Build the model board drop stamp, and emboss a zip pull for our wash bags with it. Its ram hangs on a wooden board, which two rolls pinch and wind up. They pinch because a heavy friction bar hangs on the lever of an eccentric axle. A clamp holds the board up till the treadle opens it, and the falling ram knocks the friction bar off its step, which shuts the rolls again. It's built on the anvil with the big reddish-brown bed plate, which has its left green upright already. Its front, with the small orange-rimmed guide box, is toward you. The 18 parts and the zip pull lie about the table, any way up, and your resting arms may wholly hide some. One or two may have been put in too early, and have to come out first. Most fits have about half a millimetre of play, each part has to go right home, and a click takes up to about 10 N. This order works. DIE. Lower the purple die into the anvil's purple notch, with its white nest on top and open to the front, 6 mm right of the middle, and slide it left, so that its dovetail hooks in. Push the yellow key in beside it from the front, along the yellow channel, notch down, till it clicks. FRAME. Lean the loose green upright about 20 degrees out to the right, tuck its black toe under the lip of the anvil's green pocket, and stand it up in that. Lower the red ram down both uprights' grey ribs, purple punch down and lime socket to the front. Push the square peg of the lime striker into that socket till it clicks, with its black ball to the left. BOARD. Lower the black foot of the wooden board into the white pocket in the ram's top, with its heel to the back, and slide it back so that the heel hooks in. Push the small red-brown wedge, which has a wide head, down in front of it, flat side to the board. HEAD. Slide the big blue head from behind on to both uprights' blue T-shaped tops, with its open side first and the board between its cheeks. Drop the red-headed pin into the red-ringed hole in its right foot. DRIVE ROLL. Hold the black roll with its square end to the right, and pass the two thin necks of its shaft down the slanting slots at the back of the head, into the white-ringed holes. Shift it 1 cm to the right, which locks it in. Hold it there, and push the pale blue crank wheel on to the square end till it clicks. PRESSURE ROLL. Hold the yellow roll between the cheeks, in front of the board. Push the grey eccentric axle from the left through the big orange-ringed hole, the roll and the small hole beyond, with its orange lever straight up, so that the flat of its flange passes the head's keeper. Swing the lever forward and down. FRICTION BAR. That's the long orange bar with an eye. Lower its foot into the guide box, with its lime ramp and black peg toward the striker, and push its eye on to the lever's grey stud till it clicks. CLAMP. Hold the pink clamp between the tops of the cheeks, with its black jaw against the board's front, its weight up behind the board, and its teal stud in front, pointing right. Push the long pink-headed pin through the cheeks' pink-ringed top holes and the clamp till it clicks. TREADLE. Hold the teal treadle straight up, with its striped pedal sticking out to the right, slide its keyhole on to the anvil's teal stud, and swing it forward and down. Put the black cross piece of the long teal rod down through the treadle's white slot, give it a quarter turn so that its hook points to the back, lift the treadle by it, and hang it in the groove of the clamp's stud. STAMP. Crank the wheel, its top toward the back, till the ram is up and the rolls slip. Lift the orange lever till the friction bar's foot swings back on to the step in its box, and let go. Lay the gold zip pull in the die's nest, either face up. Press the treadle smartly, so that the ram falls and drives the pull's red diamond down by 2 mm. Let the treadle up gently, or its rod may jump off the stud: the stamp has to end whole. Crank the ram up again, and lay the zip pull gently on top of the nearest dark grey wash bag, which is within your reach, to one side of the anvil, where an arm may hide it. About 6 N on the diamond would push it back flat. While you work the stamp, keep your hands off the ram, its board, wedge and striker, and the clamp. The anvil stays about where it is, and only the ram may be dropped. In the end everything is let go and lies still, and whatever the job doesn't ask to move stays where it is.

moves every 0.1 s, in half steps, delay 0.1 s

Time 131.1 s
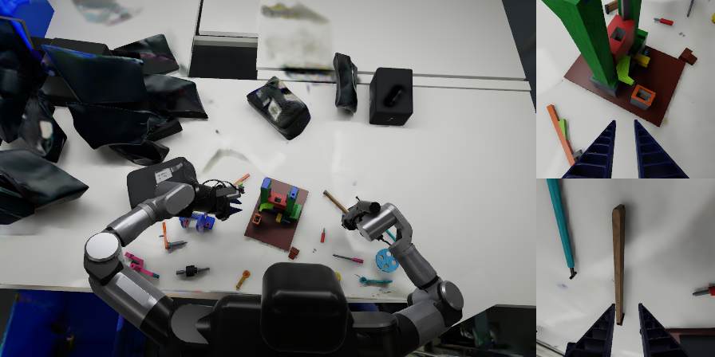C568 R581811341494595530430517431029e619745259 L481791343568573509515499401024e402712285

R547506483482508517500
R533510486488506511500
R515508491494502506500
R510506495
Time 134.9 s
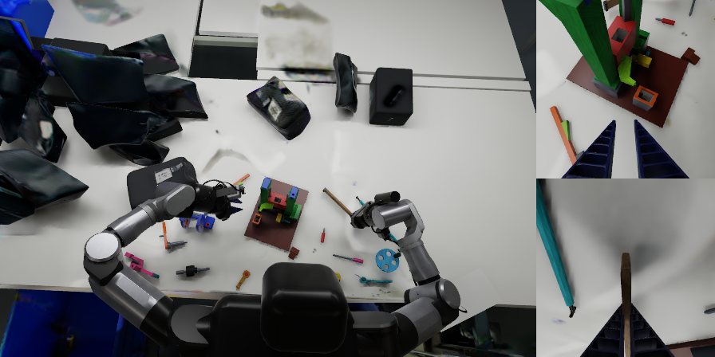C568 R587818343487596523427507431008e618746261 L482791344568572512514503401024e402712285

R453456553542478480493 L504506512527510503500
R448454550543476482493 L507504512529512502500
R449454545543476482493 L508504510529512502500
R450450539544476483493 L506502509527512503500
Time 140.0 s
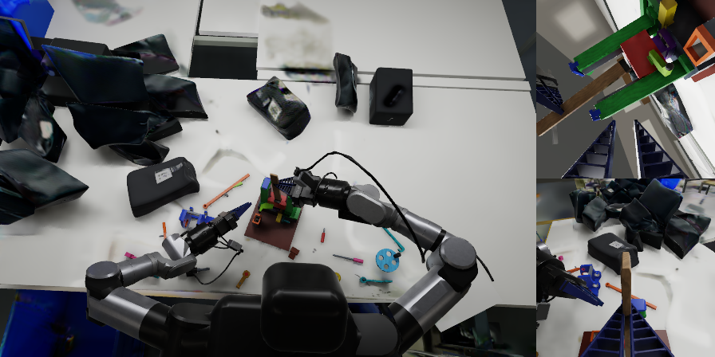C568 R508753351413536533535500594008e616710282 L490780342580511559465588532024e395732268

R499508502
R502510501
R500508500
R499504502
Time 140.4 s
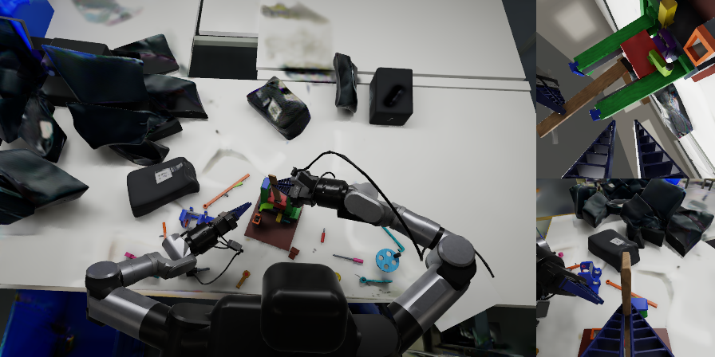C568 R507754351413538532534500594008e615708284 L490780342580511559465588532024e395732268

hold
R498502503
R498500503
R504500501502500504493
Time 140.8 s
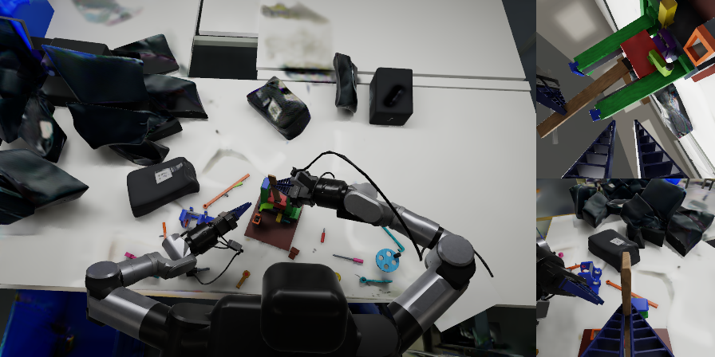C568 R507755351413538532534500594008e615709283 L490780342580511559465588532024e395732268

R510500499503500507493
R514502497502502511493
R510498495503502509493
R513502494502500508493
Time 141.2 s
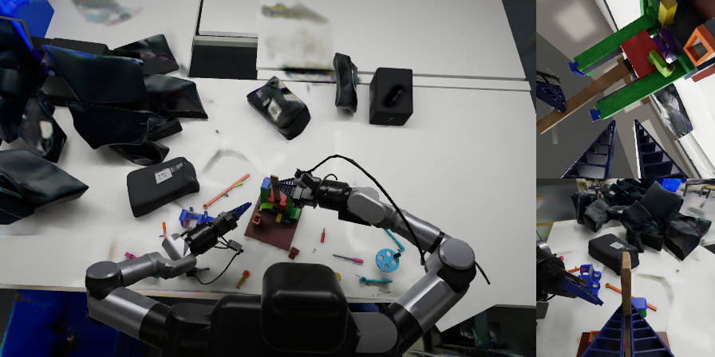C568 R508755351411533533534499594008e617713281 L490780342580511559465588532024e395732268

R512500496503500509493
R514504497502502511493
R512502496501500510493
R507506497
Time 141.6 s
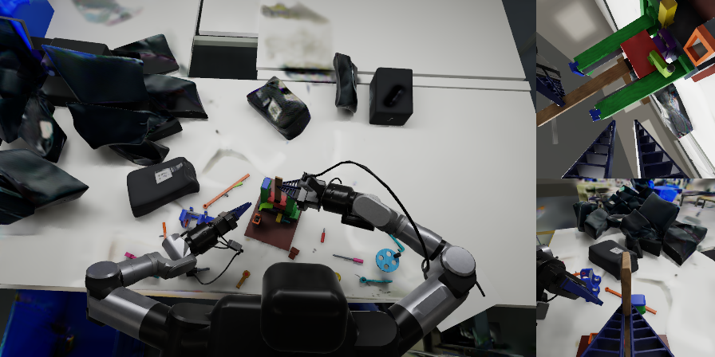C568 R511755350409526533534499594008e619719278 L490780342580511559465588532024e395732268

R503510502
R502512501
R502514501
R502514501
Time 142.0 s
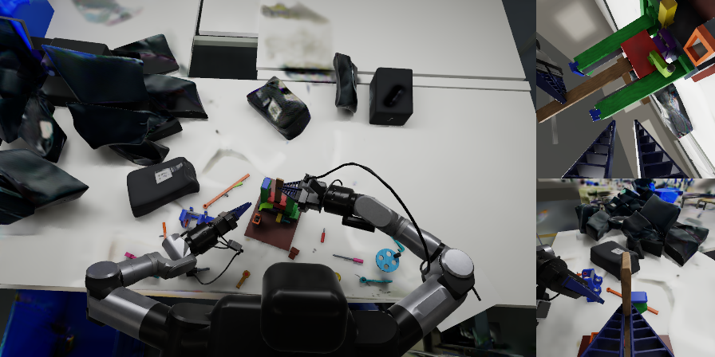C568 R511757349409525533534500594008e619722277 L490780342580511559465588532024e395732268

R502514501
R502514501
R502514501
R502508501
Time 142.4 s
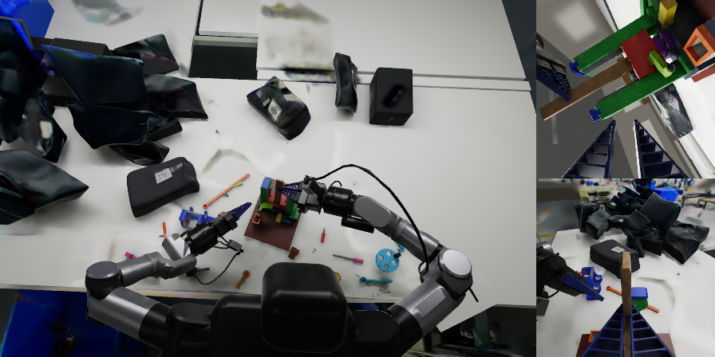C568 R511759349409525533534500594008e619724276 L490780342580511559465588532024e395732268

R502504501
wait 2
R502502504
R503500507503500499493
R505500508
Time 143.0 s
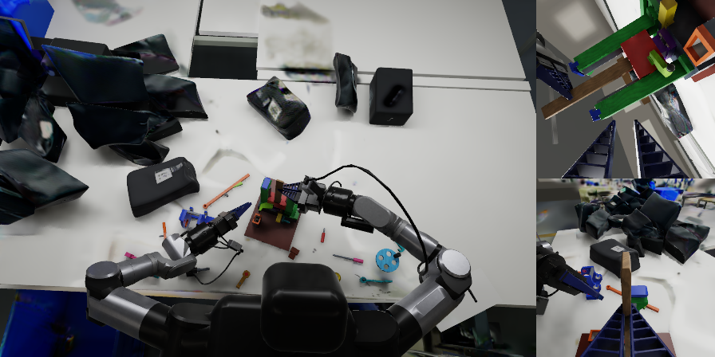C568 R511760350409525533534500594008e619725276 L490780342580511559465588532024e395732268

R503500507
R502500504
hold
hold
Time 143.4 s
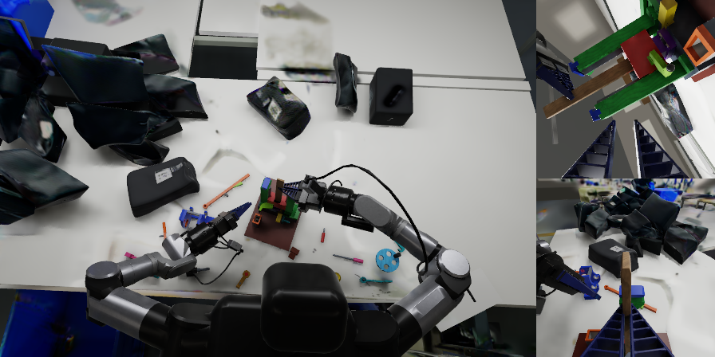C568 R512760350409525533534499594008e618725276 L490780342580511559465588532024e395732268

hold
R499500502501502498516
R499500502501502498516
R499500497500500500512
hold
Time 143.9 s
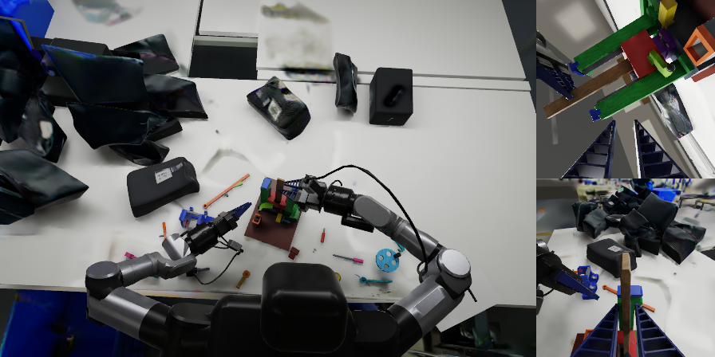C568 R512760351409525534535499594021e618725277 L490780342580511559465588532024e395732268

hold
hold
hold
R516494494
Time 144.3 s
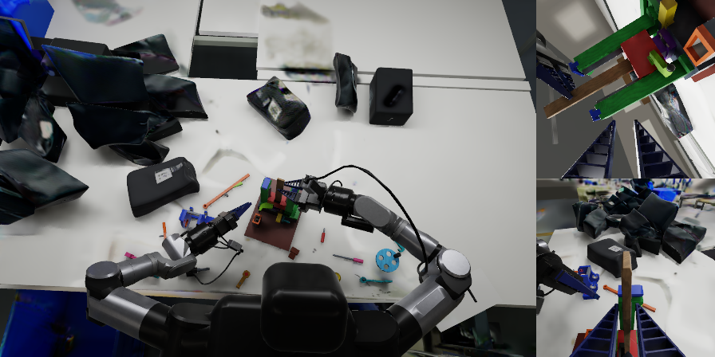C568 R512760351409525534535499594022e619725276 L490780342580511559465588532024e395732268

R535490487
R546488485
R545488482
R527492489
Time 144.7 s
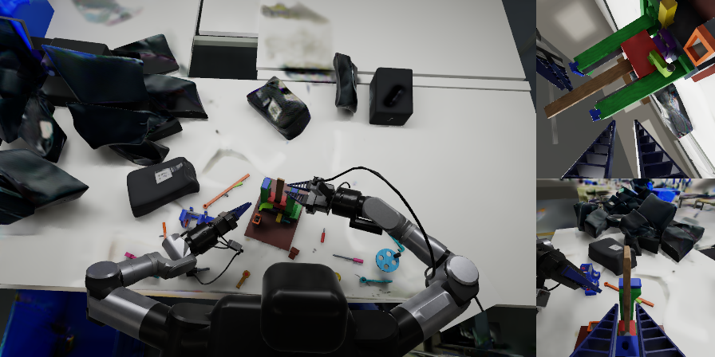C568 R519758348409525534535499594022e622723272 L490780342580511559465588532024e395732268

R508498495
hold
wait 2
R503502473502490489500
R508506448504480479500
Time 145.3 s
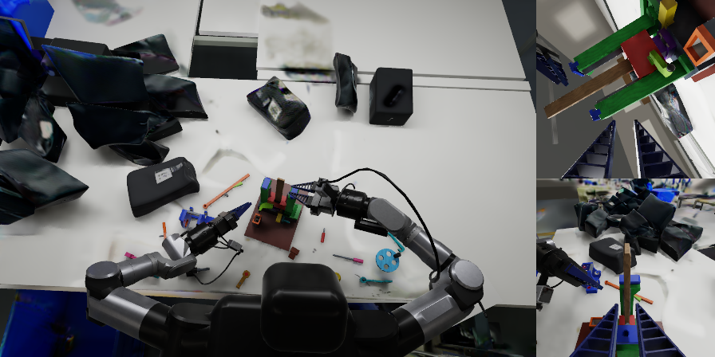C568 R521757346409526533534498594022e624722270 L490780342580511559465588532024e395732268

R485512431507470471500
R462522423508462469500
R460538429510462466500
R471554443510466463500
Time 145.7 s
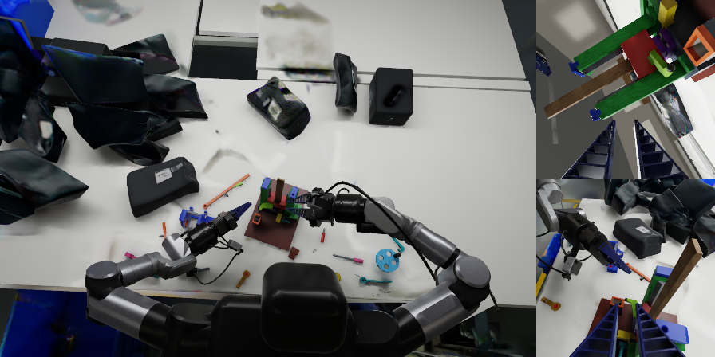C568 R518761333411543515511488599022e623714273 L490780342580511559465588532024e395732268

R481564452511468462524
R487566461512468460524
R493568462510470459513
R494566465511472457500
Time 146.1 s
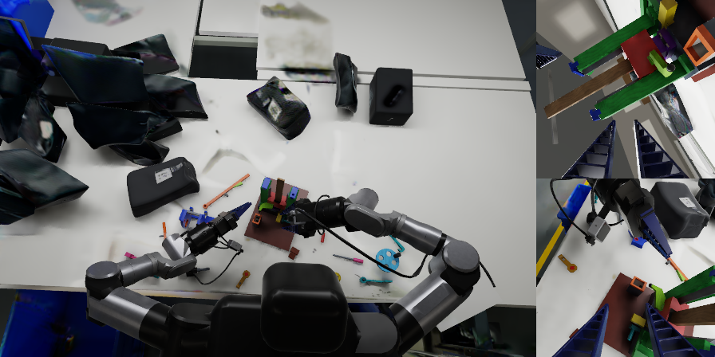C568 R514775323425566500484481597045e616710282 L490780342580511559465588532024e395732268

R497566467513472458500
R498564470513472458500
R505564470514474457500
R507562471516472458500
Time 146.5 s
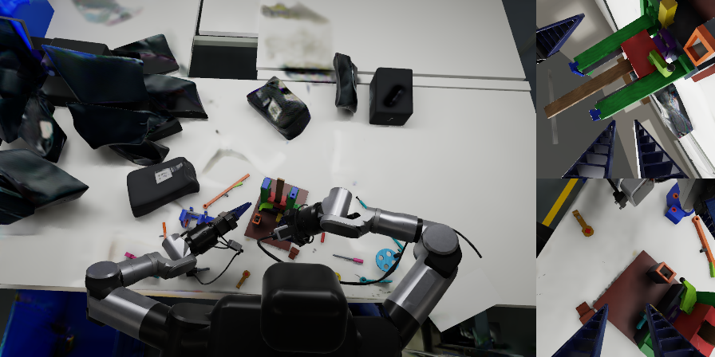C568 R514789317450586495460482590045e605708292 L490780342580511559465588532024e395732268

R512560470517472459500
R515558469517474459500e420486539
R519554467519472460500e416490534
R524552468521470461500
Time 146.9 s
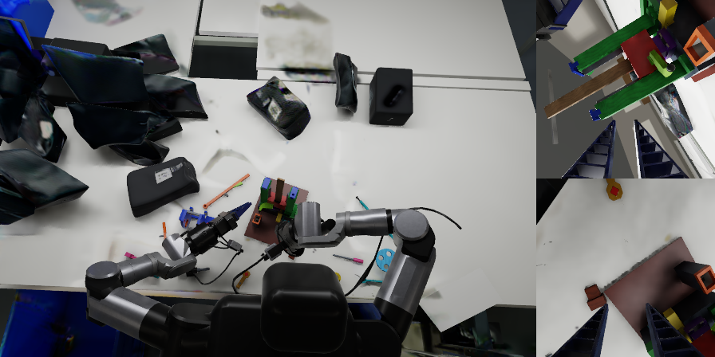C568 R516801311478598499439487578045e590706300 L490780342580511559465588532024e395732268

R529550466521470461500
R532548466521470461500
R531540470519474467500
R531534475516476475500
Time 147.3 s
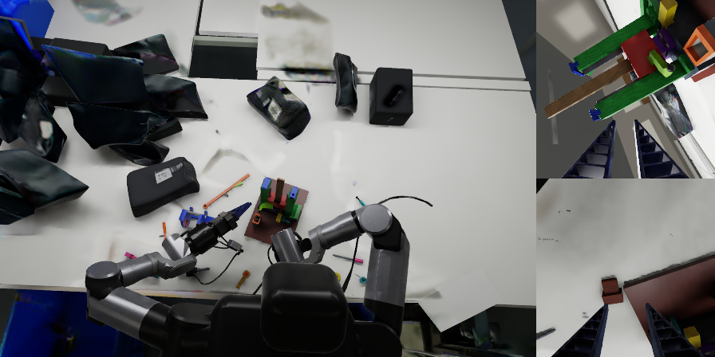C568 R522811304504599512422495562045e573708304 L490780342580511559465588532024e395732268

R524522485514482483500
R518516488509488487500
R508506495504494493500e476494501
Re488490500
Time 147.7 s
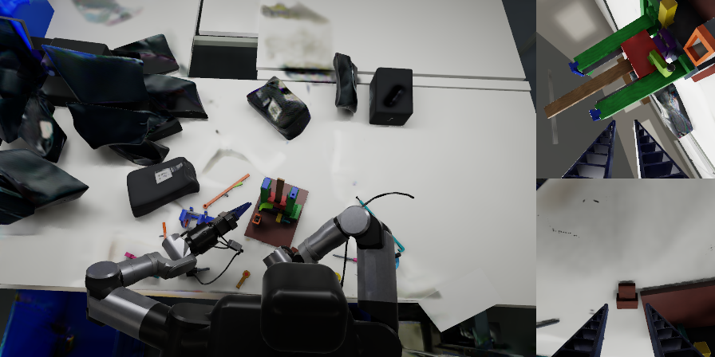C568 R526815300513597521415500552045e564711305 L490780342580511559465588532024e395732268

R501498506
hold
hold
R503508507499502502485
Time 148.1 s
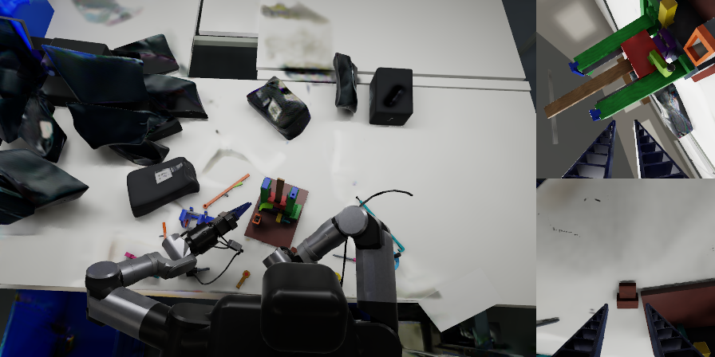C568 R526815301514597521414501552045e563710305 L490780342580511559465588532024e395732268

R504514512499502502485
R506522513500502500492
R505524508
R502522504
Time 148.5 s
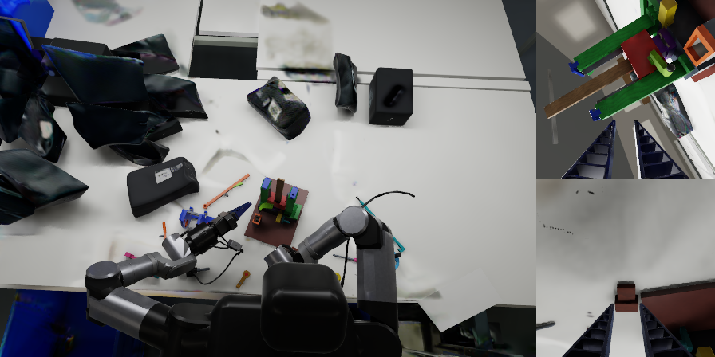C568 R527818302513597521415500553031e564711305 L490780342580511559465588532024e395732268

R502516504
R502516504
R502510504e513516499
R502510501e513518499
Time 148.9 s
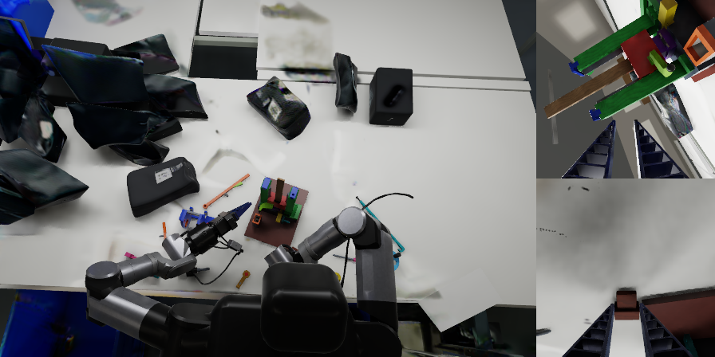C568 R527821303513597521415501553031e564714305 L490780342580511559465588532024e395732268

R501512503
R501512506
R501508503500500500469
R500504500500500500469
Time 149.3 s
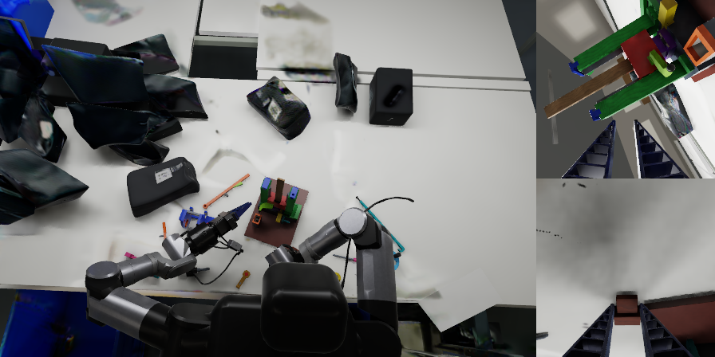C568 R528823303513597521415500553028e565716304 L490780342580511559465588532024e395732268

R500502500500500500477
R500502500499500502478
R500502500499500502478
hold
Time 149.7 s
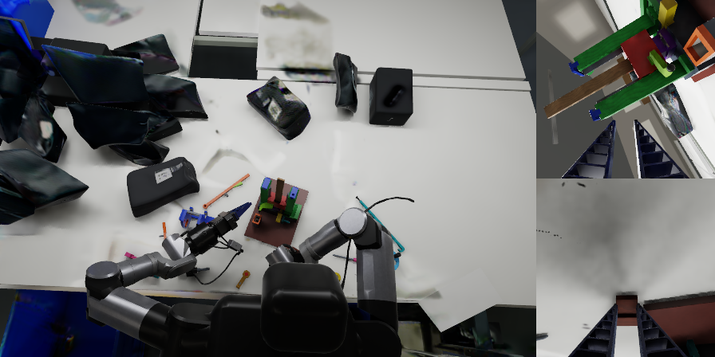C568 R528823303513597521415500553023e565716304 L490780342580511559465588532024e395732268

hold
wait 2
R500488500
R500476500
R492456509500490500490 L499494509493500500500
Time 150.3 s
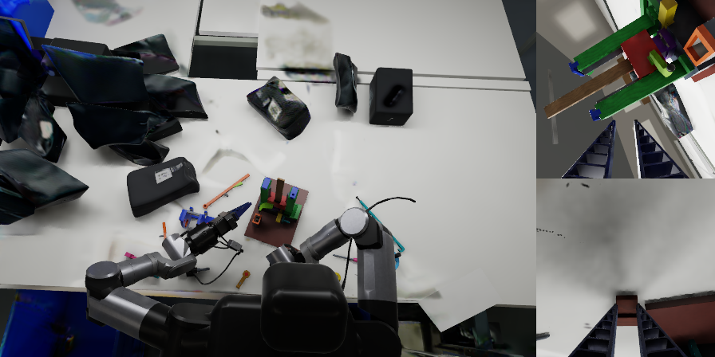C568 R528822303513597520415501553023e566715304 L490780342580511559465588532024e395731268

R485446516500480500490 L498488518487500498500
R471434534502466501490 L495470533478498497500
R461428546502454501490 L495462540466498497500
R460424555503450502490 L499452542466496497500
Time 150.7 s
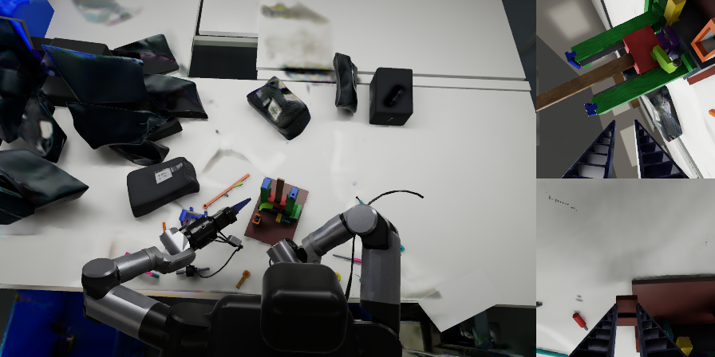C568 R524811307510597521406502535023e568706304 L489777347580518557467592518024e394726270

R462424554503452502490 L499454538468494498500
R467424550505452503490 L505454529465494499523
R467424550506452506490e546460485 L508452529467494500523
R473426545507452504490e551468483 L511448524469492499513
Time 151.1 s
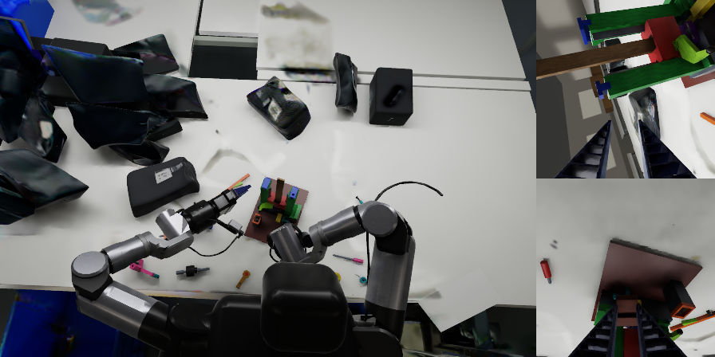C568 R517796317500597525400500499023e574693302 L489769354578531554468594491039e394715273

R475428541508452505490 L509450520469490499500
R478428541509452504490 L508450513469490499500
R482426538511452505490 L507448512471490500500
R485426538513454506490 L507448504471488500500
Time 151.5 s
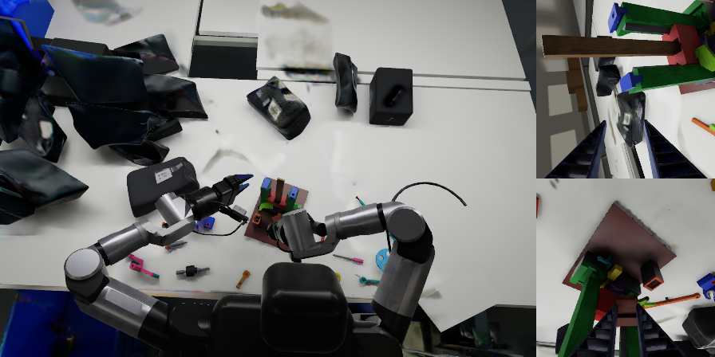C568 R513782325488595528407499462023e584687298 L491760357574544551470589467046e395708275

R490426537516454505490e555490474 L509448501471488500500
R491426532516454505490e555498474 L512450496473490501500
R493430529516456505490 L513450492474488500500
R497430527517456506490 L512452489474486500500
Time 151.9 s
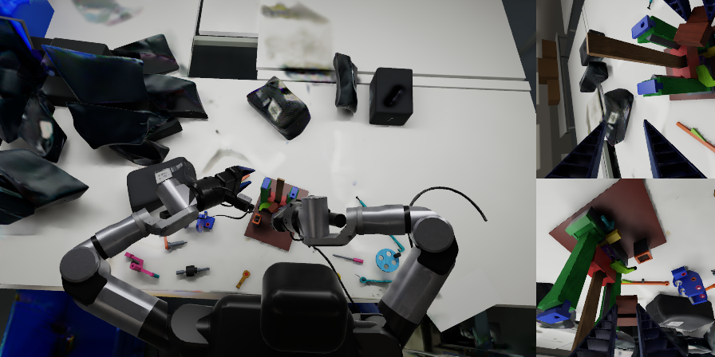C568 R511767331475592531427503432023e594684293 L493751357570555546474580445046e397702277

R501428524520456506490 L512452486474486500500
R505428522523458505490 L510450480476486501500
R504430519523458505490 L508450481476486501500
R506430516523460505490 L507450478477486499500
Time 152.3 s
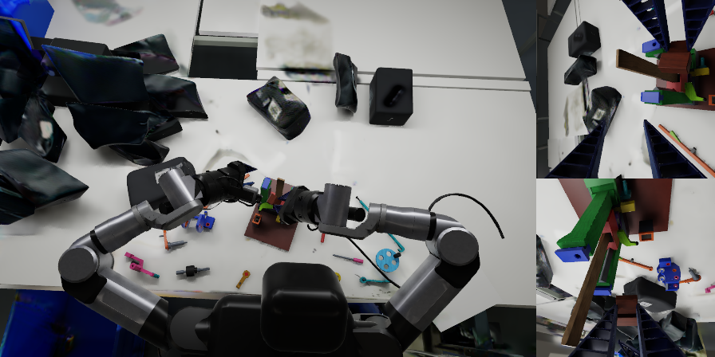C568 R511753335461586533454513412023e603682286 L495742353565564541481567428046e400697280

R509430515524460506490 L505448477477484499500
R515432521527460506490 L509448472478484500500
R520436528530462505490 L511448469478486500500
R520458539527472506490 L533458467481490497500
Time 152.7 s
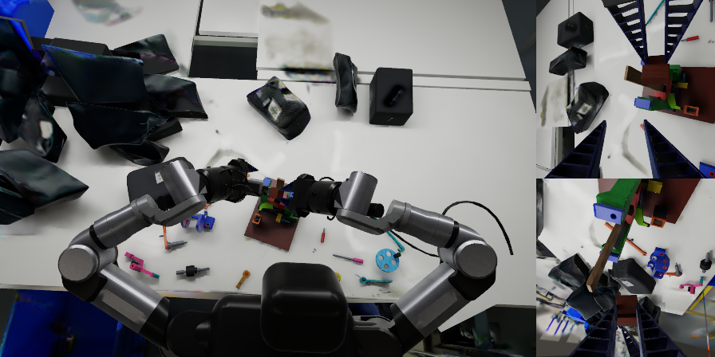C568 R513740337448578534483529406023e611684281 L496733347561570537490552415046e403692282

R517482547523478505490 L556466469483494494500
R513500535513486502490 L552480479487498494500
R508500524508494503490 L539488495494498494500
R501498510 L519496500
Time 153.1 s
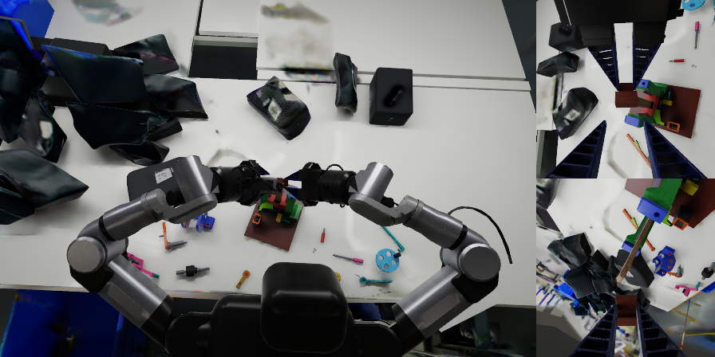C568 R516736344441572536496542409023e614687280 L506727342562572531496543410046e408690287

R501500506 L503500502
hold
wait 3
L507512507501498503500
L517522511
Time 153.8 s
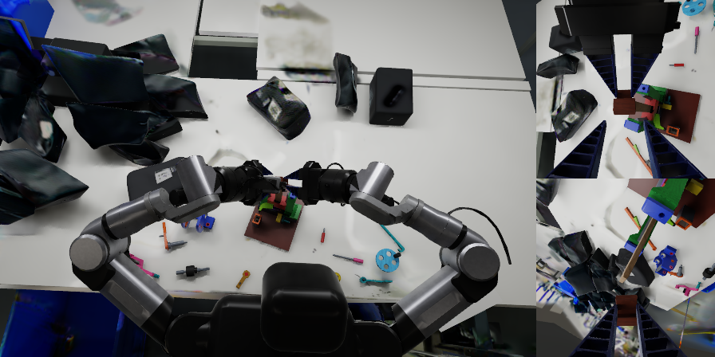C568 R516736345440571537496543410023e614688280 L507727342563571531497543410046e409690288

L520524506
L514518507500498500500
L510516507
L509514504501498503500
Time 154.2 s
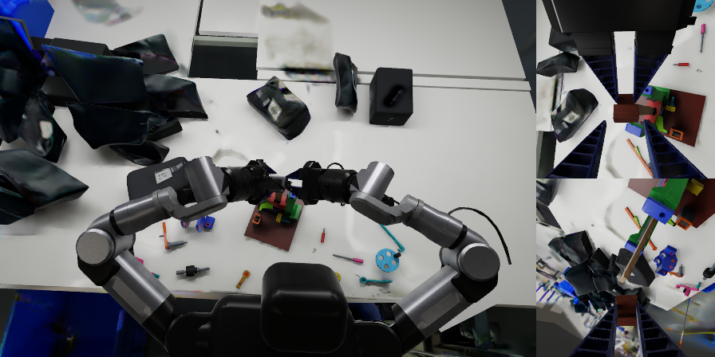C568 R516736345440571537496543410023e614688280 L510731344562572533497543410046e411691291

L509512501
L512512500
L511512502
L509510504
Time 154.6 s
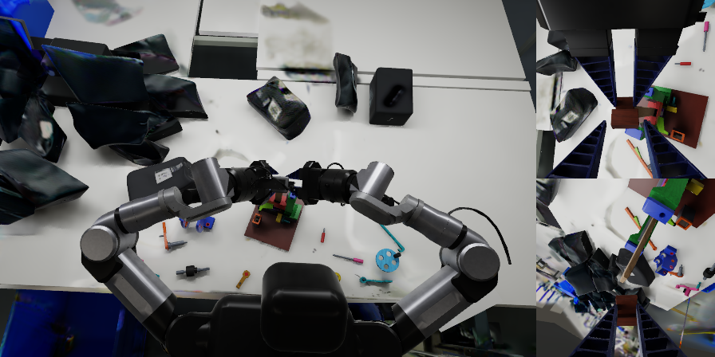C568 R516736345440571537496543410023e614688280 L512733345561572533498544410046e413691292

L505506503500500500460
L502502501500500500460
L501502498500500500467
L501502498500500500469
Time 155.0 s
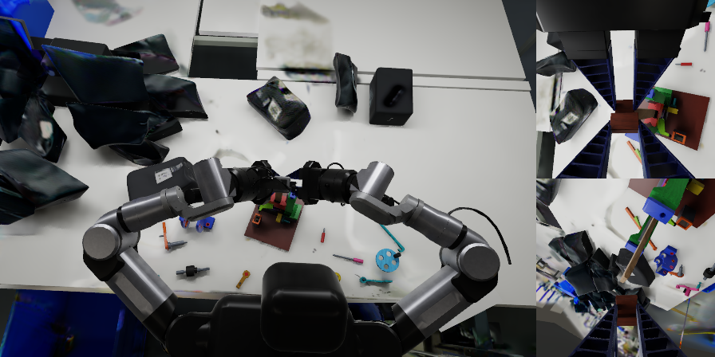C568 R516736345440571537496543410023e614688280 L513734345561572533497544410032e414692293

L500502500498500499469
L500502500498500499469
hold
hold
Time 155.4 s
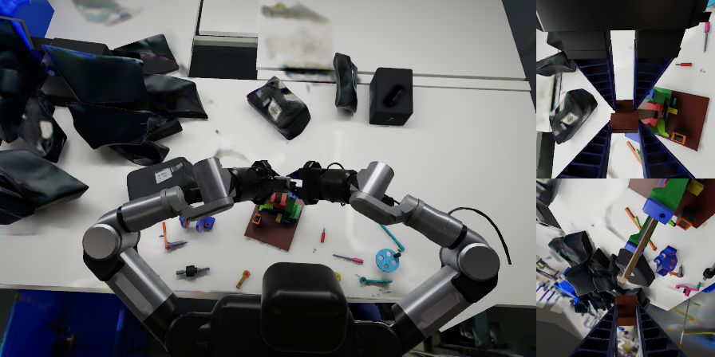C568 R516736345440571537496543410023e614688280 L513734345561572533498544410032e414692293

hold
hold
R500500500500500500516
R500500500500500500516
R500500500500500500514
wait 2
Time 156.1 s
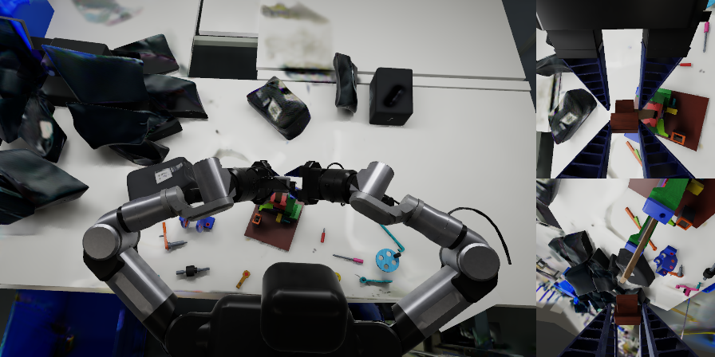C568 R516736345440571537496543410038e614688280 L513734345561572533498543410032e413692293

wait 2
R513484492
R527468484
R534458481
R532458480
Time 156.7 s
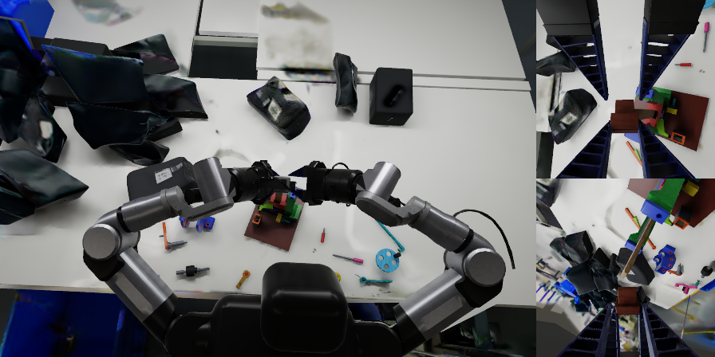C568 R520732343440571536496542410038e616687277 L513734345561572533498543410032e413692293

R529474481490508508500 L504498486505508503490
R526488481479516515500 L507498474511516509490
R525510480468522520500 L510506466513522513490
R525520480463524524500 L510512466515526514490
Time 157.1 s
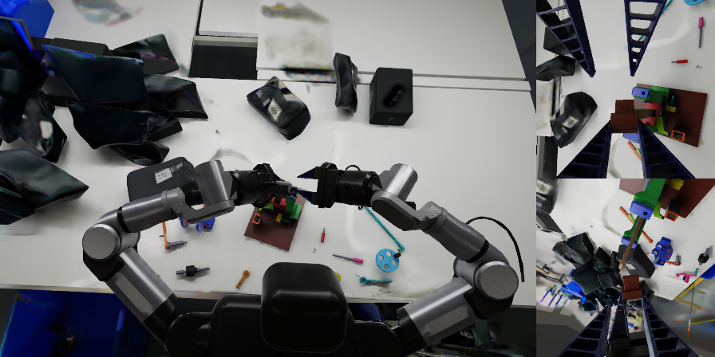C568 R525727339438570534486532406038e620686271 L514735342560573532490546412032e414691293

R518536483460524524500 L506524473516526515490
R513544487460524524500 L500530481518524516490
R507552486459524523500 L497536486515524517490
R506554487460524522500 L495538490514524519490
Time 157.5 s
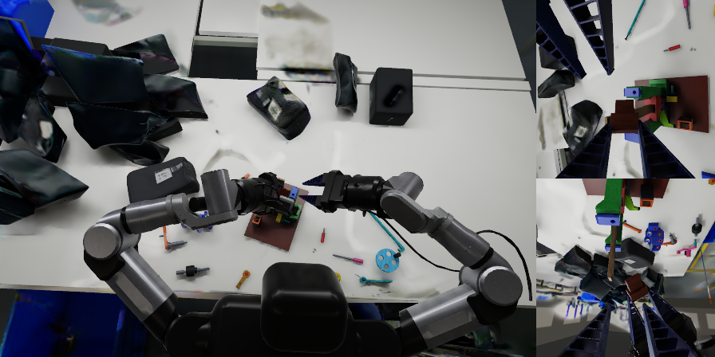C568 R528733336430566526466501406038e623689267 L514739338557576530469554422032e414691293

R503556488460524522500 L493538496514522519490
R505556489457526522500 L493538496515522517490
R503556488457526522500 L494538498515522517490
R502554489458524520500 L494538498512522518490
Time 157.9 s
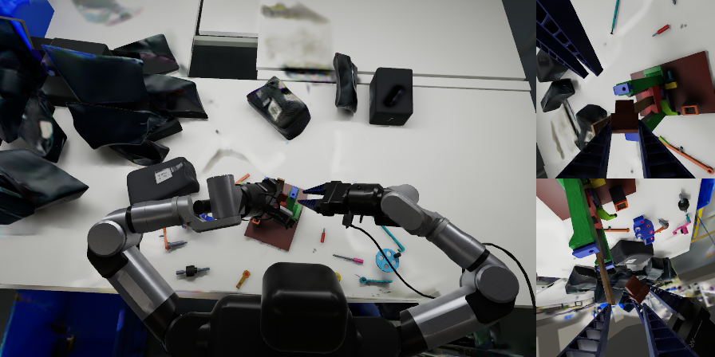C568 R528743334423561521453468418038e625694266 L513746337552580530450557435032e415693294

R501554491458524520500 L496536499512522518490
R502554494460526522500 L494536501515522517490
R502554494459526523500 L494536501515522517490
R501554491459526523500 L494536498512522518490
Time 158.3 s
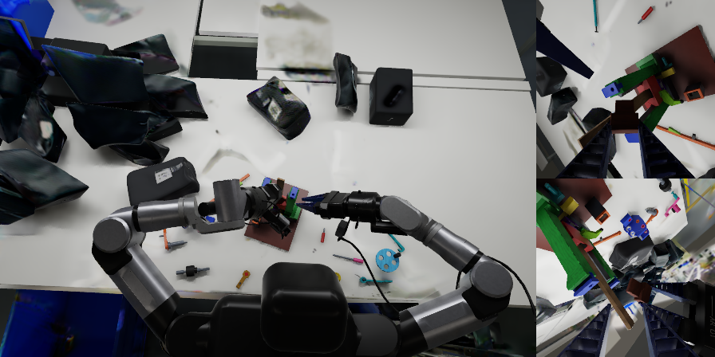C568 R528753333417553518448439441038e626699266 L512753337547583531434556450032e417694296

R502554494460526522500 L494534501512522518490
R502552494460526522500 L494532501512522518490
R499550494460526524500 L494532501512522518490
R499548497460528524500 L496532502512522518490
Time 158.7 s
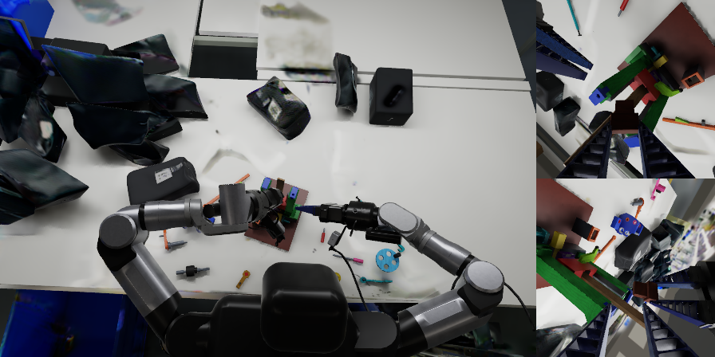C568 R527763332412544520452417472038e627707266 L511759338541585531421551467032e419696298

R499550497460528524500 L497532505512522518490
R498548496462526525500 L500530507512522518490
R499550497463526524500 L499528509512520518490
R501548498463528524500 L501528510513520516490
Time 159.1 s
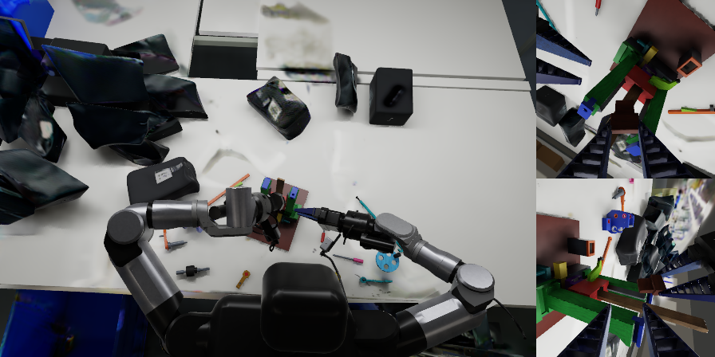C568 R527772332410534526466406505038e628717263 L511766339536587533411542484032e422697300

R502546497464528526500 L501526510512520515490
R502544494464528526500 L501526510511518517490
R506544494465530525500 L501526513512518518490
R507542493466530526500 L502524511512518518490
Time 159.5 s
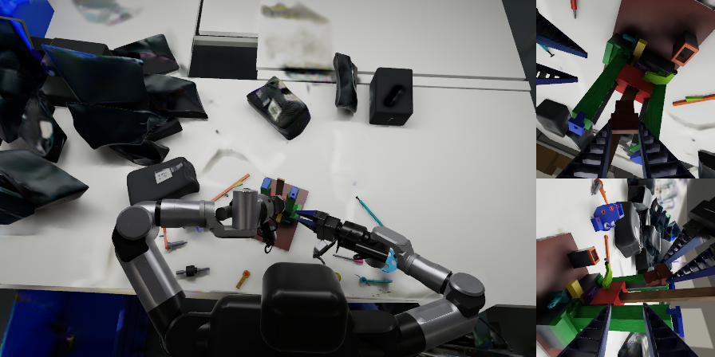C568 R527781331411525537488407535038e627729258 L511771341530588536405532501032e425699302

R507540493465530528500 L502522511512518515490
R512538496465530528500 L505522510512518515490e520516510
R514534500468532527500 L507522512512518515490e521516511
R515534503470532528500 L508522510512518515490
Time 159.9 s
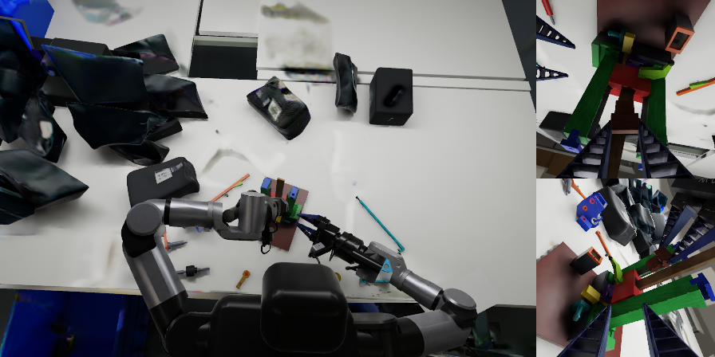C568 R529789331416519551516419556038e625740248 L512776343525588540403521516032e429701304

R517532504470532528500 L505520510511516517490
R520532506470534528500 L507520507511516517490
R519528503474530526500 L506514509510514514490
R517522499478526524500 L503512507510512511490
